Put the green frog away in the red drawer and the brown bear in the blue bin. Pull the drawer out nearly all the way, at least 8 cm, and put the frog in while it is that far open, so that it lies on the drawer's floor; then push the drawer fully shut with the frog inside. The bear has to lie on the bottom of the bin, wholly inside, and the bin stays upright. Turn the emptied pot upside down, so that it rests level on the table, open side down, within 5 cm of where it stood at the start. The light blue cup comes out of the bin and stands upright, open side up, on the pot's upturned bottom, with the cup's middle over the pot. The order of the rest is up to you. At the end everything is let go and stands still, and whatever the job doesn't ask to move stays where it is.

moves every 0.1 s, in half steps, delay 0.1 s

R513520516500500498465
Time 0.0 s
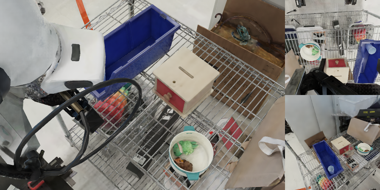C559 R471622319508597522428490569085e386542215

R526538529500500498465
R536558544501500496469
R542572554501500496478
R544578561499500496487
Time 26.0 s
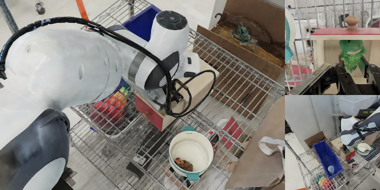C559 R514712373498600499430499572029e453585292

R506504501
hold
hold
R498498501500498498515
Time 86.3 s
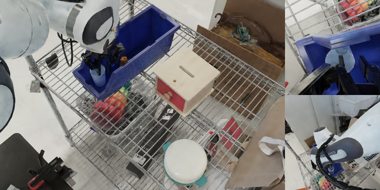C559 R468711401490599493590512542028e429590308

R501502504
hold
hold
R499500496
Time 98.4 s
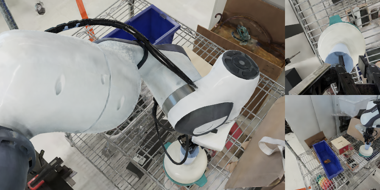C559 R535696329491600496590509543028e451569281

hold
R502474500
R504450501
R497412497500500502531
R486380490500500502531
R472380480500500502528
R460390471500500500519
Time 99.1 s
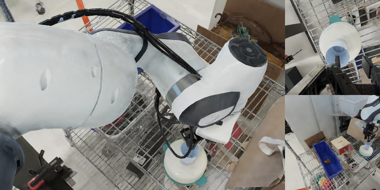C559 R536686330491600496590510543045e449566279

R459430473500500500510
R463466476
R470490480
R477502484
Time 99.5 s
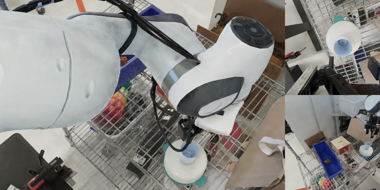C559 R534675328492600496590509543060e444560275

R485502488
R486500488
R489496493
R493494496
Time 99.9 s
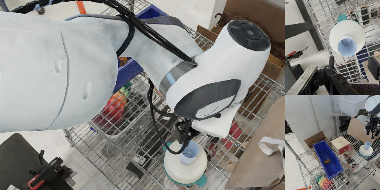C559 R532676326491599495590510543059e443559274

R498494500
hold
hold
R503504503
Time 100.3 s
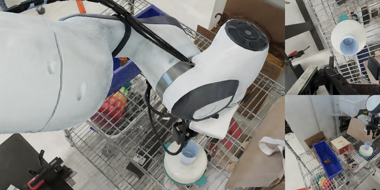C559 R531675326491600495590510543059e442558273

R503504503
R501504502
R501504502
R501502502
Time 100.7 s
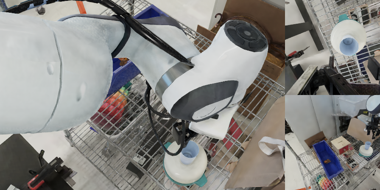C559 R531675326491600496590510543059e442557273

R501502502
R501502502
R501502502
R502502500
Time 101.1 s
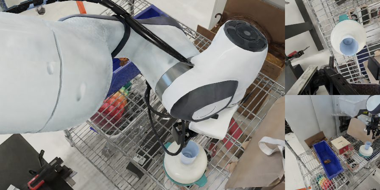C559 R531675326491600496590510543059e442557273

R502502500
R502502500
R502502500
R502502500
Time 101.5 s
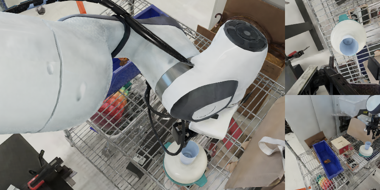C559 R531675326491600496590510543059e442557273

R502502500
R502502500
R504502501
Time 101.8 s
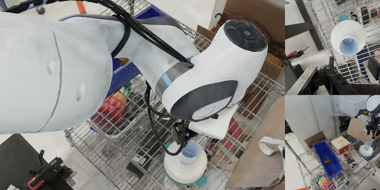C559 R531675326491600496590510543059e442557273

done
